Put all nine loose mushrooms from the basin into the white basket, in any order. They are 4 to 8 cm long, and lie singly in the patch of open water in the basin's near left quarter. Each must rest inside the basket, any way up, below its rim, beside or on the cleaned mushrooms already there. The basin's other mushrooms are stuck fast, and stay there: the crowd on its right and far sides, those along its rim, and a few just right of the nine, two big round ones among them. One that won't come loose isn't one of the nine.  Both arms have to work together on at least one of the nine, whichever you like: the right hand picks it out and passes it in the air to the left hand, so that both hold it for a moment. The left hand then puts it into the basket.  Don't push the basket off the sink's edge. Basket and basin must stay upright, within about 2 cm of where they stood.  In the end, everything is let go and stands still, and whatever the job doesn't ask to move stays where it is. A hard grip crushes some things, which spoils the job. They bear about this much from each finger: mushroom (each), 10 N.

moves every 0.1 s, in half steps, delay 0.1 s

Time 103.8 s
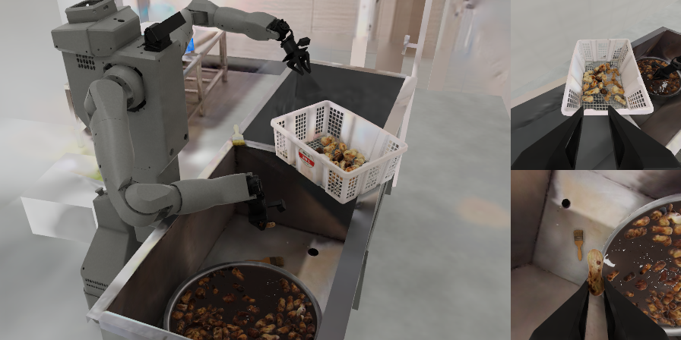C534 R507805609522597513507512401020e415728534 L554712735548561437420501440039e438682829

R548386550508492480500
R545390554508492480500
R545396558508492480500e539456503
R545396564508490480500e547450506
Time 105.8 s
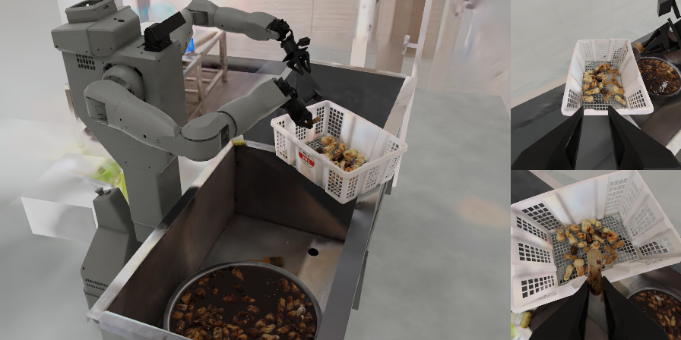C534 R554733664554581523532506405020e462691563 L554712735548561437420501440039e438682829

R542502568493494505500
R537522565494494507500
R533544554493496509500
R529554549493496509500
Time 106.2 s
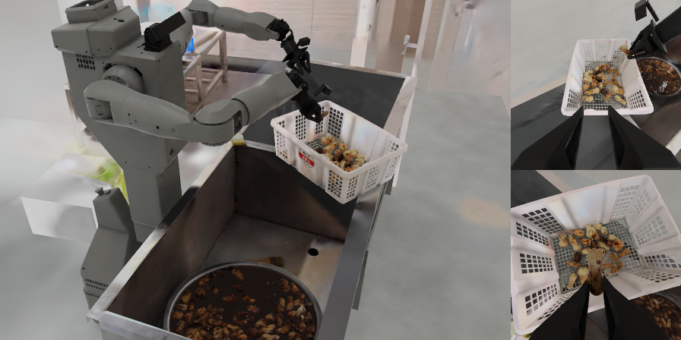C534 R562736675550584520534502406020e471689577 L554712735548561437420501440039e438682829

R523560545492494507500
R519562540492494507500
R514566533493494509500
R513568529493496509500
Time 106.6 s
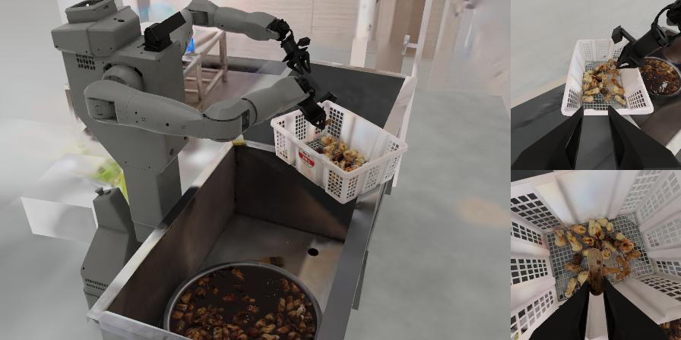C534 R566748682544588517537500407020e475694587 L554712735548561437420501440039e438682829

R512570526492496507500
R509568524494494507500e508550546
R506570523495494508500e505554543
R505574519495496510500
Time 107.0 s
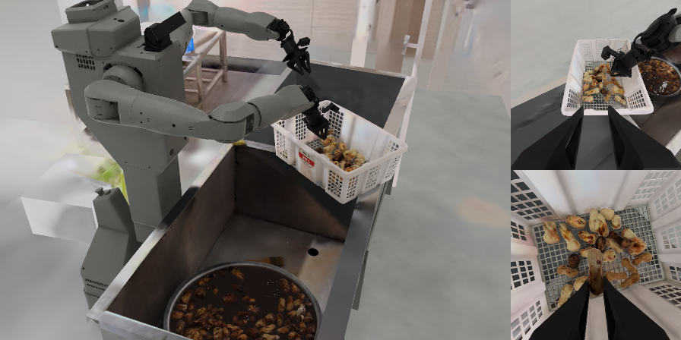C534 R569762685539591514540497408020e477700595 L554712735548561437420501440039e438682829

R501546515496498506500
R499534515
R505532513498498501500
R505538509
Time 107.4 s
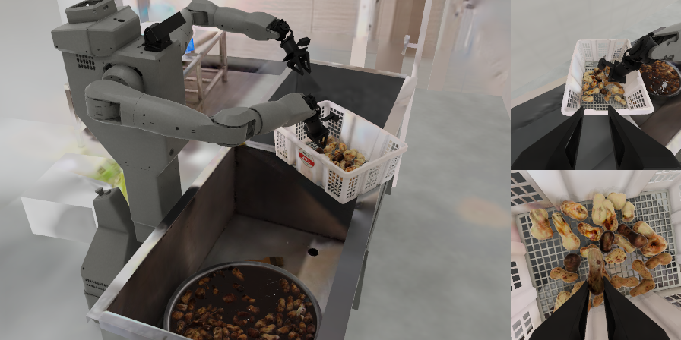C534 R570771686536592512541496409020e477706600 L554712735548561437420501440039e438682829

R500530511e498528518
R498524511e497528514
R498522511
R500518506501498502500
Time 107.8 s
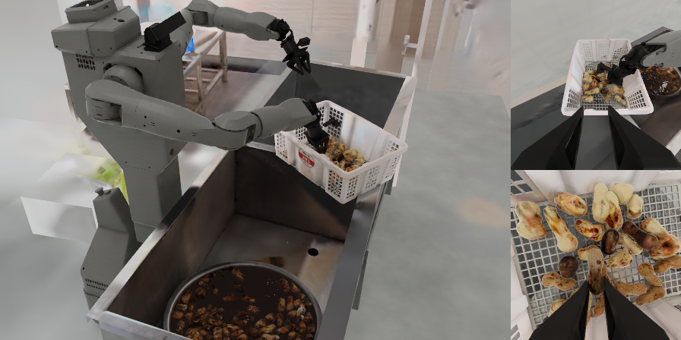C534 R569778687535593511541496409020e477710603 L554712735548561437420501440039e438682829

R502512506
R502512506
R501514508
R499516509
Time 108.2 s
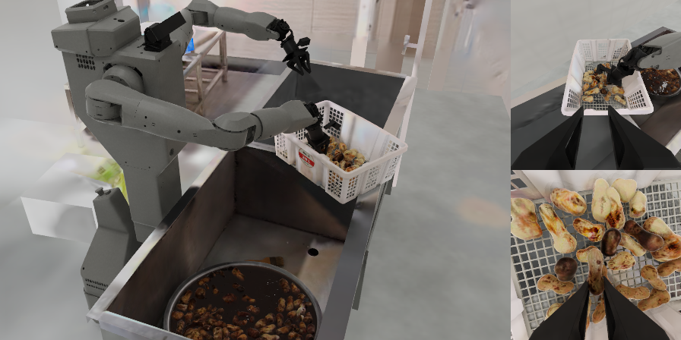C534 R570780686535593512542496409020e477712603 L554712735548561437420501440039e438682829

R499512509
R500506506
R502500506
R501498504
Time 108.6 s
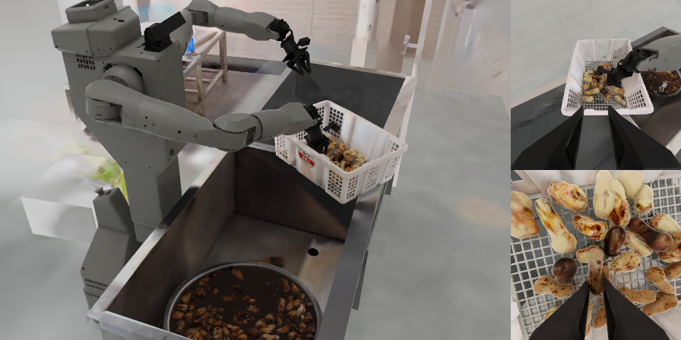C534 R570782687535593512542496409020e477713604 L554712735548561437420501440039e438682829

R500498506
R500498506
R500498506
R501498504
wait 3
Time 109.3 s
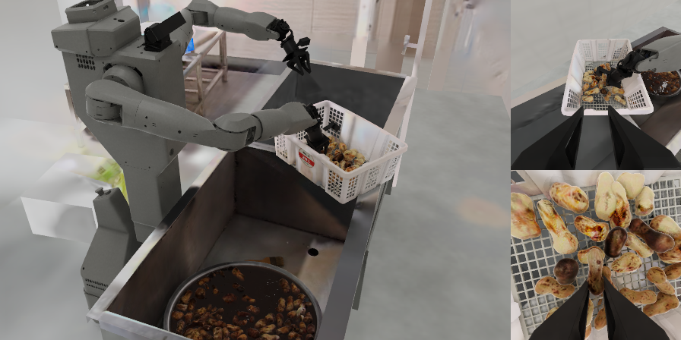C534 R570782687535593512542496409020e477712605 L554712735548561437420501440039e438682829

R500500500498500501519
R500500500498500501519
R499500503500500500512
hold
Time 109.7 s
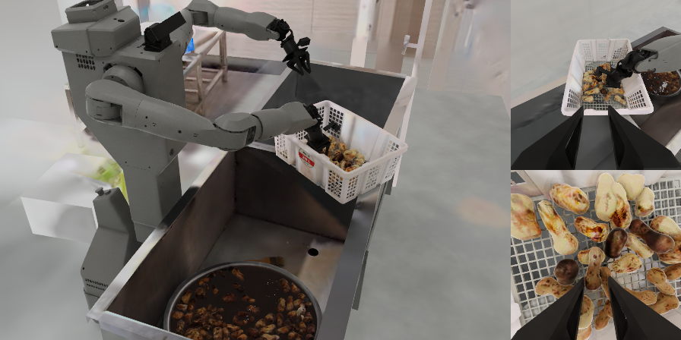C534 R570782688535593512542496409037e477712605 L554712735548561437420501440039e438682829

hold
hold
hold
R499486498
R497474499
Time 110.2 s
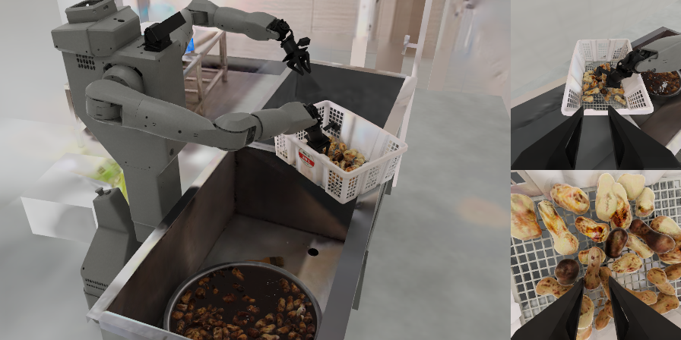C534 R570782688535593512542496409037e477712604 L554712735548561437420501440039e438682829

R495450498499498498500
R499426492500496496500
R499402485501490491500
R497388480500486487500
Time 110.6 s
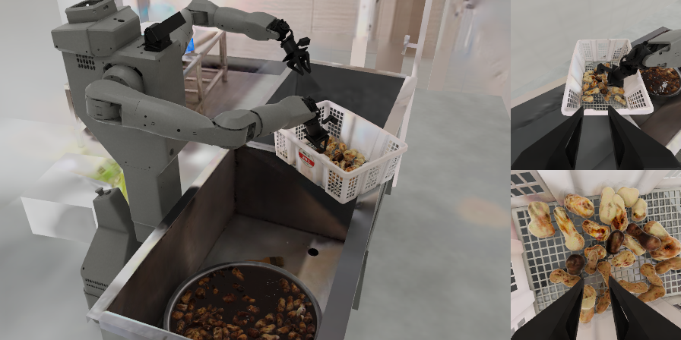C534 R568770688536592513546495411037e477706600 L554712735548561437420501440039e438682829

R488380473499484485500
R484378468500482483500
R473384457499480481500e478408417
R467390444497480480500e469402411
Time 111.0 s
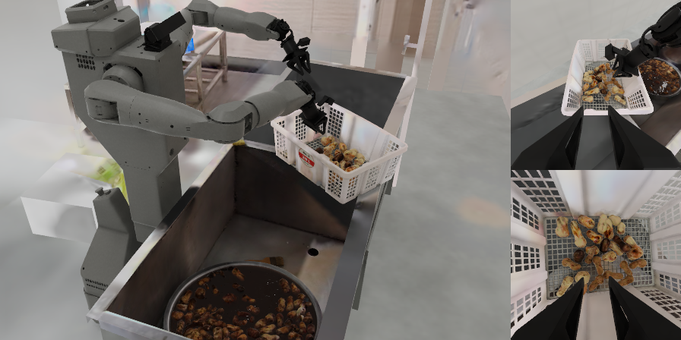C534 R564748684543588519557490418037e475693587 L554712735548561437420501440039e438682829

R461410435495482481500
R461430433498486484500
R458464437500490487500
R452488439498490490500e453468425
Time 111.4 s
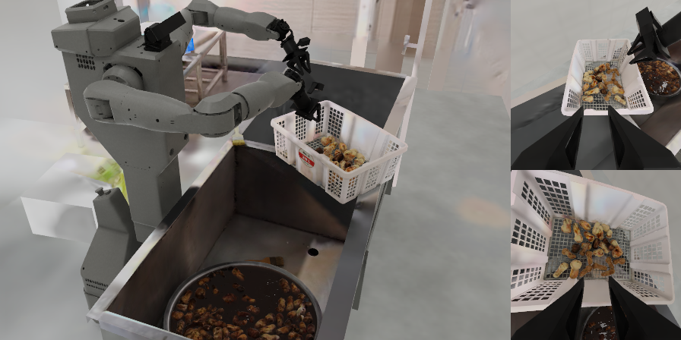C534 R556733673552583522564480426037e467681571 L554712735548561437420501440039e438682829

R453502441498490490500e453472430
R455500442496490489500
R458500445498490490500
R454516444498488494500
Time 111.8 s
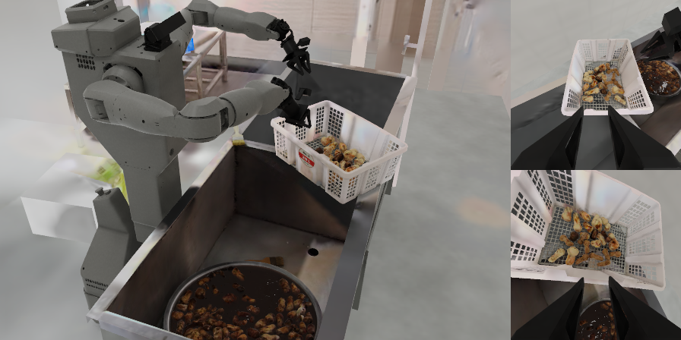C534 R546735662555579525568474432037e458679558 L554712735548561437420501440039e438682829

R456526444498490494500
R458530445499490496500e450530444
R458530449497490499500e448538447
R457538448497490499500
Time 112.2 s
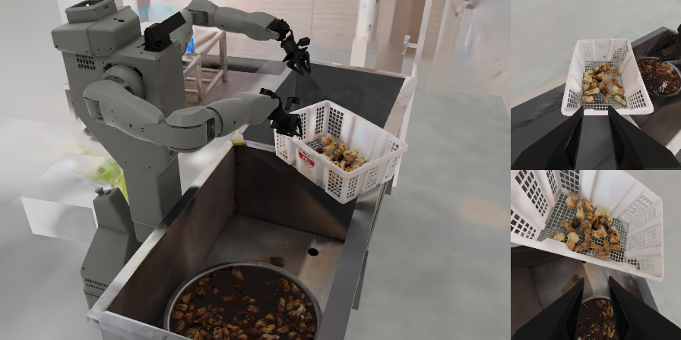C534 R538740652555578528573471438037e449681548 L554712735548561437420501440039e438682829

R456540450497490499500
R458538449496490501500
R461534452496490501500e449540459
R464530454496490500500e448550462
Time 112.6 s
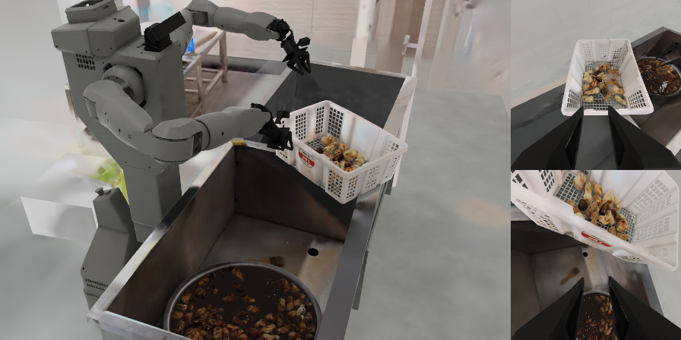C534 R529748643553580530578469446037e439685539 L554712735548561437420501440039e438682829

R459546453495488504500
R452560450493490509500
R461544452491490505500e454534472
R468528459492488503500e452542475
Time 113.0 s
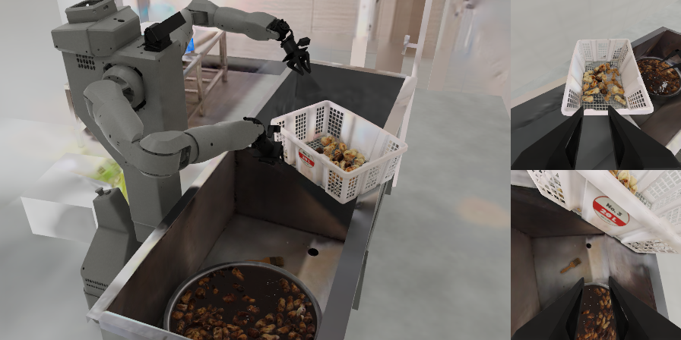C534 R521757634547583530584469455037e431691534 L554712735548561437420501440039e438682829

R464542454493490505500
R452562451493490509500
R458548456494488507500e454528481
R468534459493488505500e455534482
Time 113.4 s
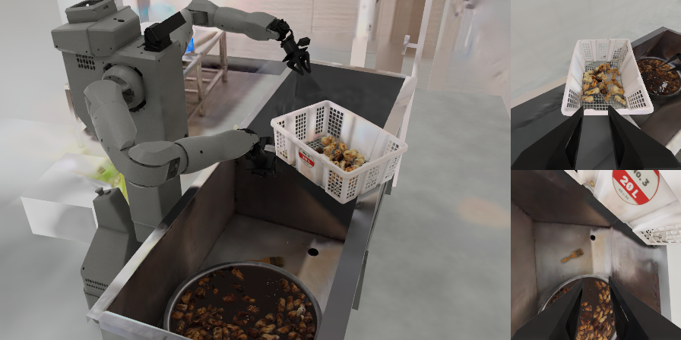C534 R513767626540587530589471465037e423695529 L554712735548561437420501440039e438682829

R467540457493490505500
R454558455493490509500
R459550458495488508500e457528486
R466540459494488507500e455536487
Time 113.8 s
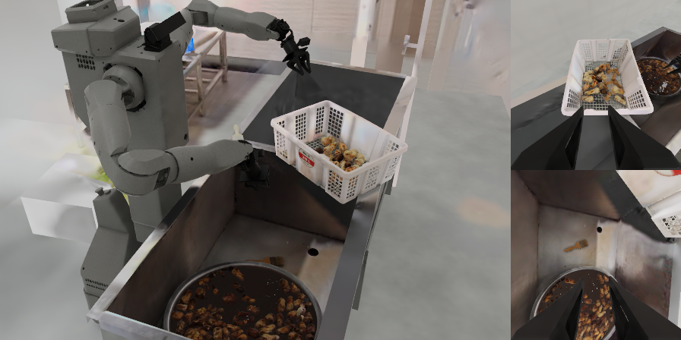C534 R505776618534590528593473475037e415699526 L554712735548561437420501440039e438682829

R465546457495488504500
R454560457495488508500
R462552454495490508500e459528492
R471542455494490507500e457536494
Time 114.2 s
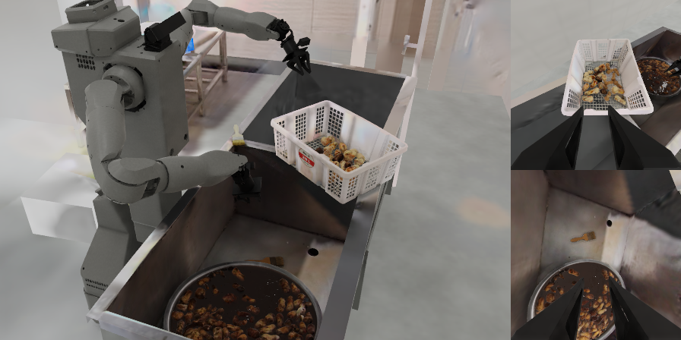C534 R498785610527592527596476485037e407703524 L554712735548561437420501440039e438682829

R465550457494488507500
R452564456495488510500
R459556458496488508500e460530496
R470546458496488506500e459536498
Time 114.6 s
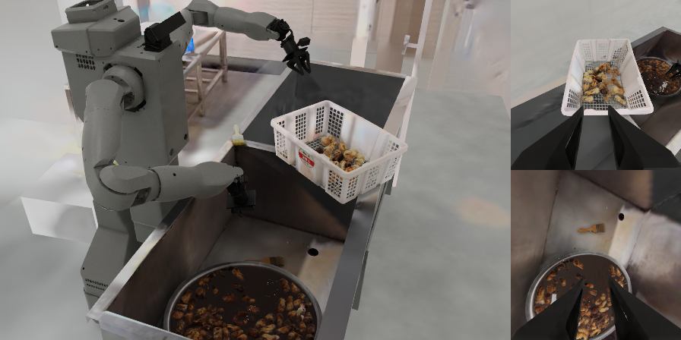C534 R491794602520594526598480495037e401708523 L554712735548561437420501440039e438682829

R465554457496488508500
R453566458495488510500
R457558458495488508500
R468548459496488508500e465536502
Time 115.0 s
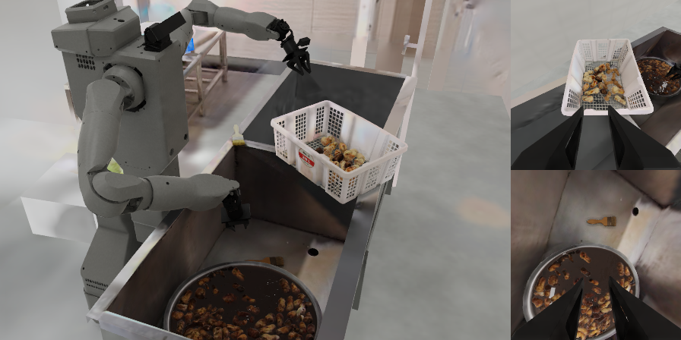C534 R484806595513596525599485506037e395713523 L554712735548561437420501440039e438682829

R470548460496486508500e462544506
R461560459496484508500e462544506
R443578455496484512500e464540507
R441578456497488514500
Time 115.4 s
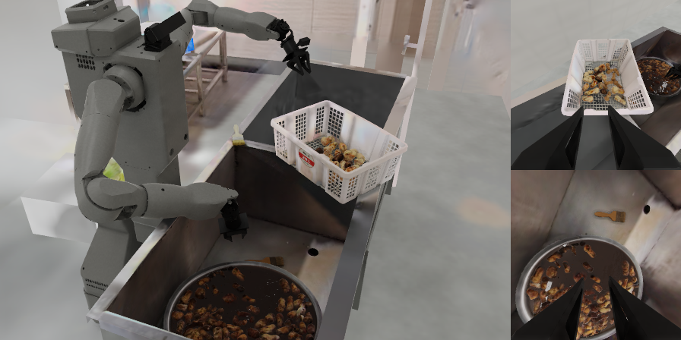C534 R479814587507597523598489517037e391718524 L554712735548561437420501440039e438682829

R454564462498488511500
R472552464498486507500
R476552464498486505500e478536510
R470556466496488506500e475544513
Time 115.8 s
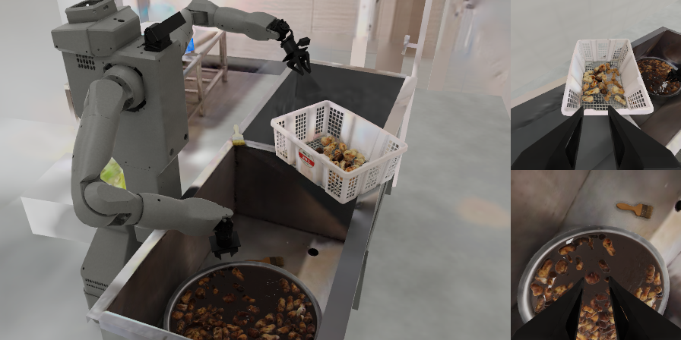C534 R473825579500598521597494525037e386722525 L554712735548561437420501440039e438682829

R457570469499486509500e473544514
R448580470499486509500e480538514
R461556480498492507500
R479538491
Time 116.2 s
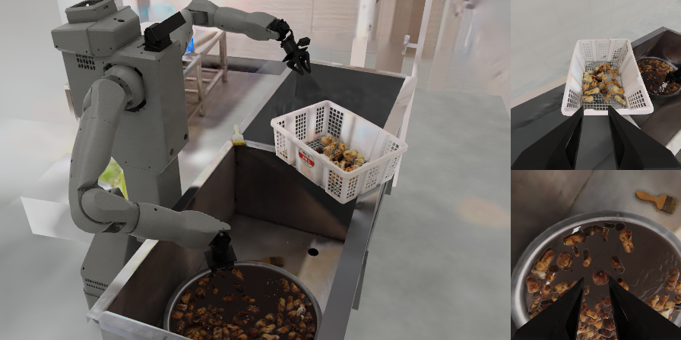C534 R464838573493598519594501533037e383728526 L554712735548561437420501440039e438682829

R495530491502496499500
R495532487500496500500
R490524491e491522510
R491524499e491524510
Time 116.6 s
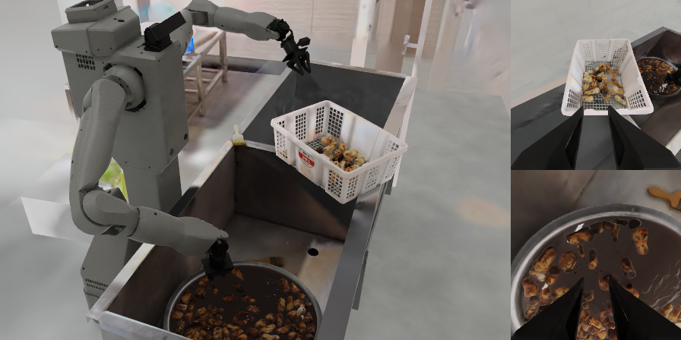C534 R464842571493598519594499535037e383730527 L554712735548561437420501440039e438682829

R489526504
R488526502
R497518499
R500516500500498500500
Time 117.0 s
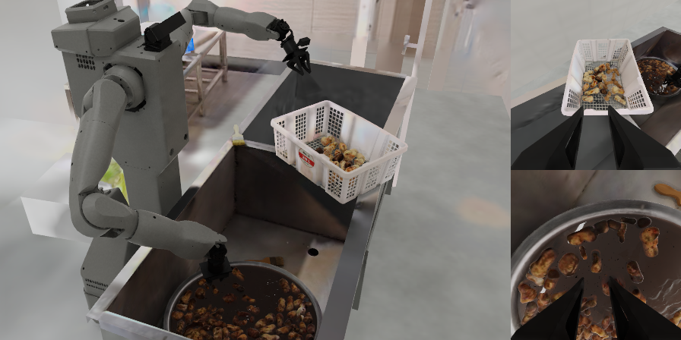C534 R463846571493598520594500535037e382733528 L554712735548561437420501440039e438682829

R496516501
R496516501
R496514501
R498508501
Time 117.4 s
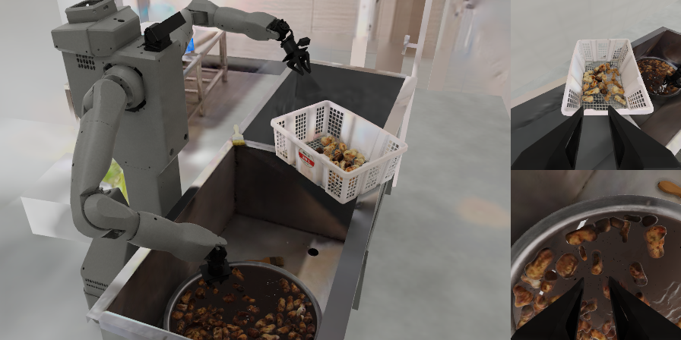C534 R462848570492598519593500536037e382734529 L554712735548561437420501440039e438682829

hold
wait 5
R501508502
R500516506503498501500
R498528511
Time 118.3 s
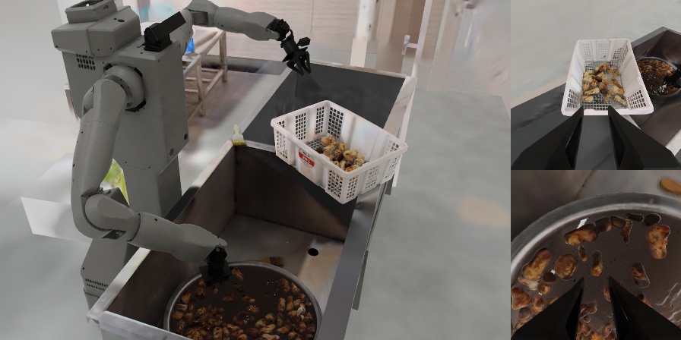C534 R463850571492598520593500536037e383735530 L554712735548561437420501440039e438682829

R497532514505500502500
R496530512
R496524508
R498518507
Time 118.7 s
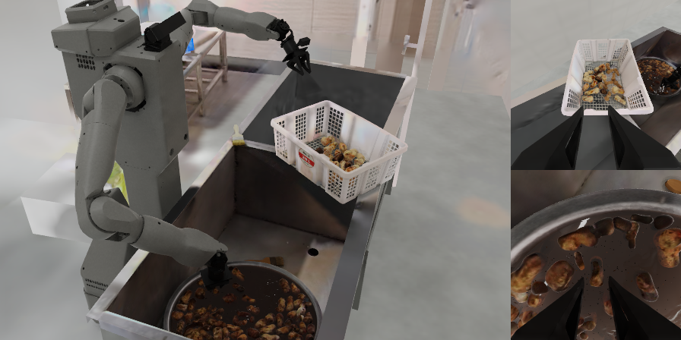C534 R462856572491597522593500537037e384738531 L554712735548561437420501440039e438682829

R498516507e497518510
R498516505e495518510
R494518507
R494518507
